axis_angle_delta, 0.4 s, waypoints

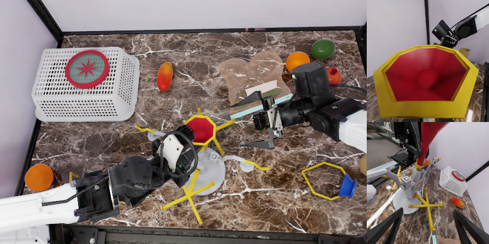R 277 -87 200, -12 94 -32, 90 24 37, 94. L 208 15 255, 65 -72 -24, -74 -67 -2, 16. Camera -6 -5 850, 41 8 -91, 4 -100 -7

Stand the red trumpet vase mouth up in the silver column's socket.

right rotation: -0.16 0.94 -0.31 0.1; gripper: 9.5
left position: 0.0 0.0 -1.4; rotation: 0.72 0.70 0.00 0.8; gripper: 0.0
